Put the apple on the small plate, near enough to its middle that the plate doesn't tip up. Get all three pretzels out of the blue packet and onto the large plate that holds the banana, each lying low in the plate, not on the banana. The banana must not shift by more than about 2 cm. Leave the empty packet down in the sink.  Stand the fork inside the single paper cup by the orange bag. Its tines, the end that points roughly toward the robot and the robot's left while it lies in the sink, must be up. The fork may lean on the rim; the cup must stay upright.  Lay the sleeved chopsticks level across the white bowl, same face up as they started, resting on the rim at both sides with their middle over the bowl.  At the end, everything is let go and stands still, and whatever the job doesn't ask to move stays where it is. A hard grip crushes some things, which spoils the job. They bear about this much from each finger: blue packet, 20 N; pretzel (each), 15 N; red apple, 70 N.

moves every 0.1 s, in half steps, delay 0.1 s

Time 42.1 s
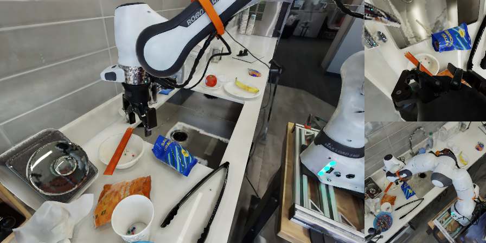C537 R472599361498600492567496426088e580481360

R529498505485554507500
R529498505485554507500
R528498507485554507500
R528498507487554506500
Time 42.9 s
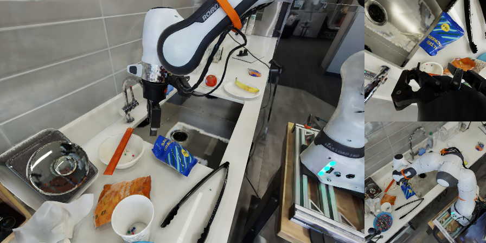C537 R480600363490598484520486403088e588475360

R528498509487554506500
R530496509487554506500
R528496509487554506500
R530496511487556506500
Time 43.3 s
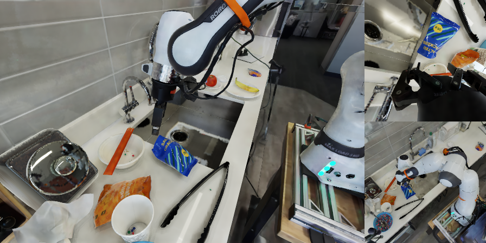C537 R485600365483597482491480402088e592472360

R530496511489554506500
R528496511489550506500
R522494508493540505500
R517494507493534505500
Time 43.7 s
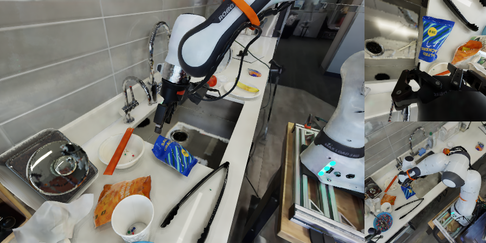C537 R489601366478596481468475409088e596470360

R515494505492532503500
R513496506493532505500
R513496506495530505500
R513496506495528505500
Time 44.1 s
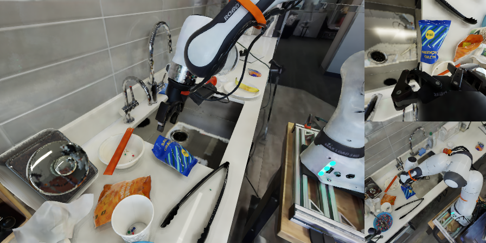C537 R492601367475595482456472414088e598469359

R509494503497520505500
R502494500497514505500
R498494498499508504500
R496494499499506504500
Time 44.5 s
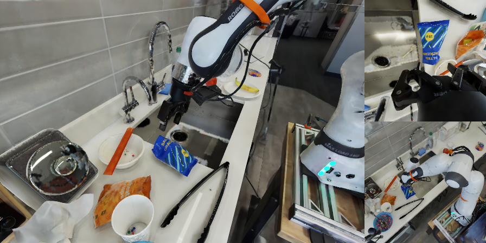C537 R494601368473595482449470419088e600468359

R494496499
R494496499
R494496499
R495498497
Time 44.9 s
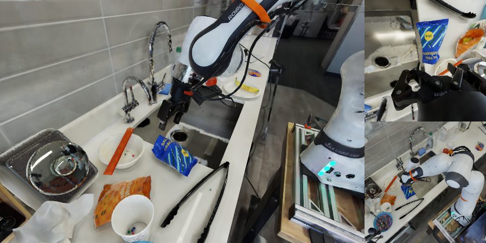C537 R494600368472594482448470420088e600468359

hold
hold
hold
hold
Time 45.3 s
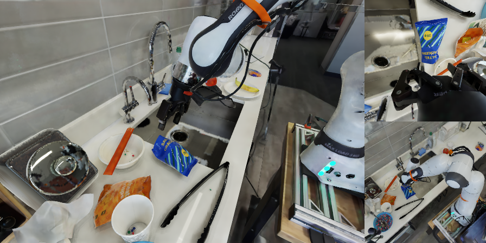C537 R493600367471594483448469420088e600468359

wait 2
R494522499
R487544494
R480566491
R474586492
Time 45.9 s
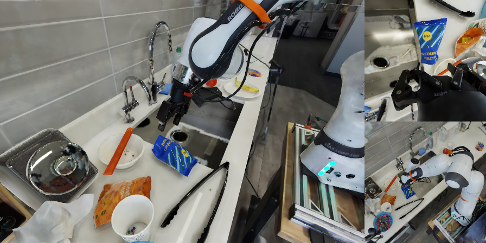C537 R493602366470594482448469421088e599468359

R469588495
R463584496
R462560503
R462550503
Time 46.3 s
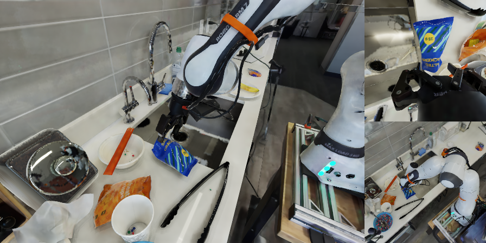C537 R492613364471594483447470421088e591473359

R464544504
R466542502
R470542501
R472540501
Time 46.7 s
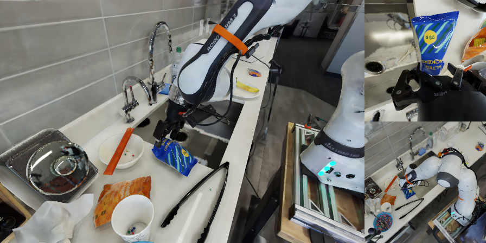C537 R490617364471594483447470421088e587476359

R474532502
R474530504
R474530504
R474532502
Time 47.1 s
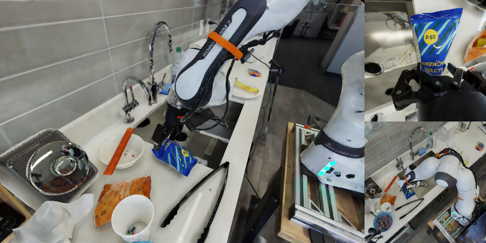C537 R489619363471594483447470421088e585478360

R474532502
R476528504
R476524504
R479520506
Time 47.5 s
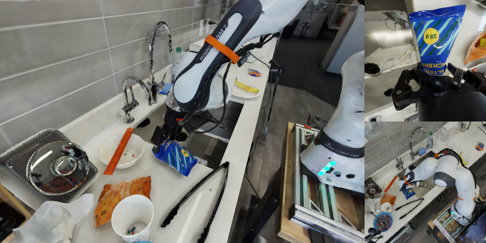C537 R489622363471594483447470421088e583479360

R481516505
R481516505
R481514505
R485514505
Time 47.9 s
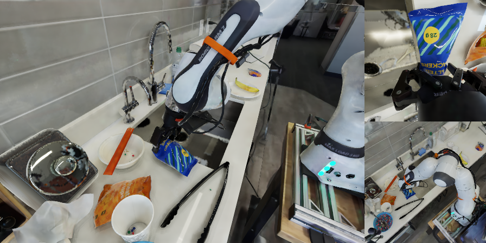C537 R488622363471594483448469421088e582480360

R489512504
R494508501
hold
hold
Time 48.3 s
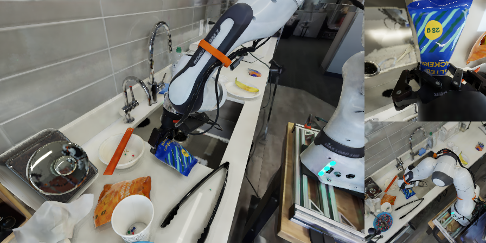C537 R486624364471594482448469420088e580481361

R502496498
R502494500
R504496499
R504496499
R504496499
R504496499
R504496499
R504496499
R504496499
R504496499
R504496499
R504496499
R504498499
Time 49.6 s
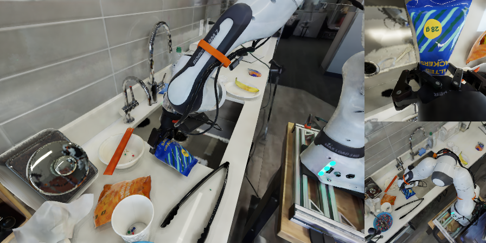C537 R485624363471594482448469420088e580482361

R506500499
R506500499
hold
hold
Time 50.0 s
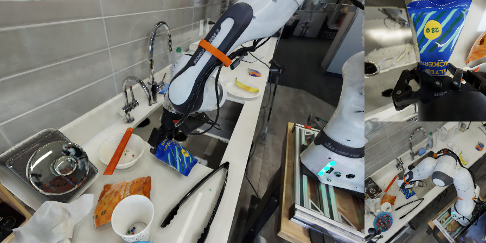C537 R486624363471594482448469420088e581481361

hold
hold
R498500500500500500495
R498500500500500500495
hold
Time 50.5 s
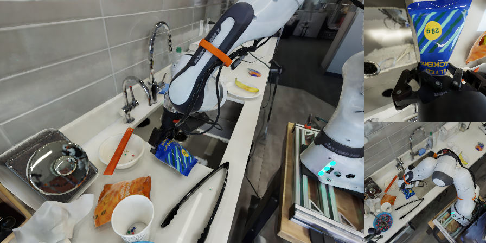C537 R486624363471594482448469420085e581481361

hold
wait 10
R504476497
R508450497
R529426513502490500500
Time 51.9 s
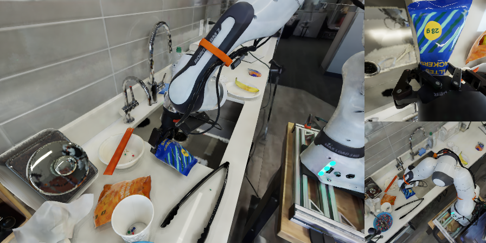C537 R486623363470594483448469420083e582480361

R554412531504482497500
R576424552504474497500
R586440564506468497500
R591458569506464497500
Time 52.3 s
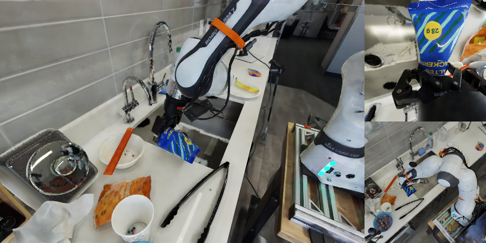C537 R489612368470594483454470416083e589474360

R575476556504470497500
R572480554504470497500
R570480555506468499500
R574476562506464499500
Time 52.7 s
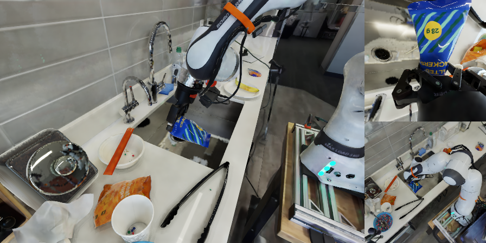C537 R498608378472594482466473410083e597470363

R563478550506470499500
R564476554504470499500
R567476557506470499500
R572476565506468499500
